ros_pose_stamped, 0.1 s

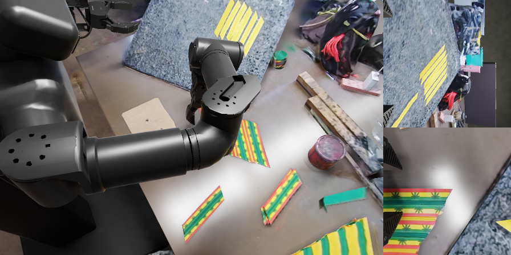R 401 -26 34, 0 0 -100, 94 -35 0, 60. L 351 383 216, 95 -16 -27, -17 -99 -1, 108. Camera 135 -485 885, 22 46 -86, 89 -45 -1
right_pose: {position: {x: 0.4009, y: -0.0259, z: 0.0339}, orientation: {x: 0.823, y: 0.568, z: 0.000, w: 0.001}}
right_gripper: {position: 0.0605}
left_pose: {position: {x: 0.3510, y: 0.3826, z: 0.2163}, orientation: {x: 0.792, y: -0.070, z: 0.604, w: 0.046}}
left_gripper: {position: 0.1078}

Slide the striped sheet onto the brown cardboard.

right_pose: {position: {x: 0.4001, y: -0.0251, z: 0.0249}, orientation: {x: 0.823, y: 0.568, z: -0.003, w: 0.004}}
right_gripper: {position: 0.0600}
left_pose: {position: {x: 0.3510, y: 0.3829, z: 0.2165}, orientation: {x: 0.792, y: -0.070, z: 0.604, w: 0.046}}
